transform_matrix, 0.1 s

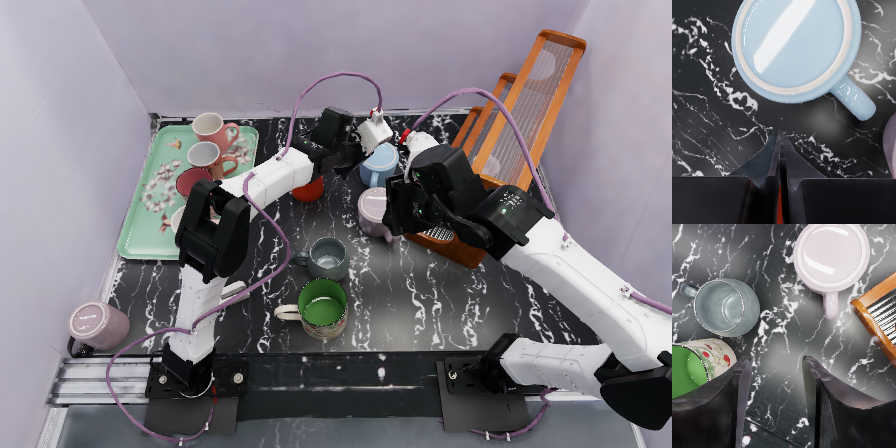R 248 -94 249, 63 38 -68, 38 -91 -15, 39. L 486 -26 111, 57 -52 -63, -80 -52 -29, 0. Camera -126 17 852, 51 0 -86, -1 -100 -1
right matrix: 0.674 0.384 0.631 0.248 0.168 -0.912 0.375 -0.094 0.719 -0.147 -0.679 0.249; gripper: 0.039
left matrix: 0.181 -0.802 0.570 0.486 -0.674 -0.523 -0.522 -0.026 0.717 -0.289 -0.635 0.111; gripper: 0.000

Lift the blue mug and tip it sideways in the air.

right matrix: 0.673 0.385 0.631 0.248 0.169 -0.911 0.375 -0.094 0.720 -0.146 -0.679 0.249; gripper: 0.040
left matrix: 0.133 -0.828 0.545 0.485 -0.689 -0.473 -0.549 -0.030 0.712 -0.302 -0.633 0.111
